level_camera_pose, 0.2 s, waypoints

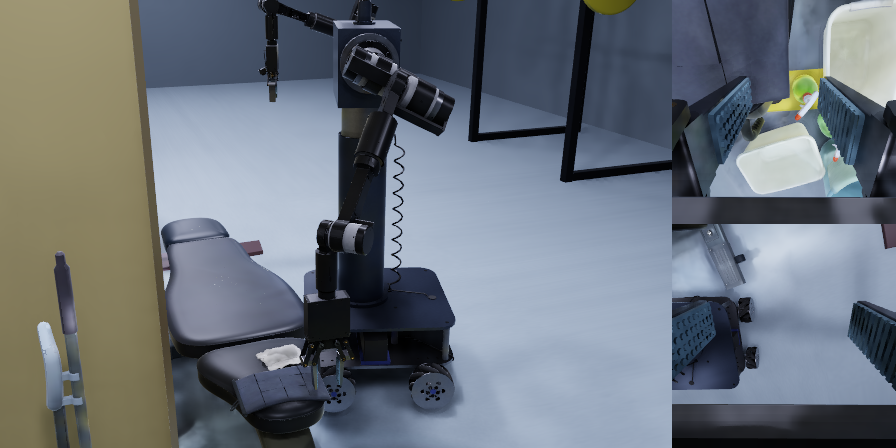R -239 483 2704, -1 100 -1, -2 1 100, 84. L -19 861 1352, 0 100 0, 96 0 28, 47. Base. Camera 888, 0 34 94, 100 0 0
R440621926499600499498501600084 L495715588500600500596500528047 B500500500

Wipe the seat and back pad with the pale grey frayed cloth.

R440621926499600500498500600084 L495713588500600500596500527064
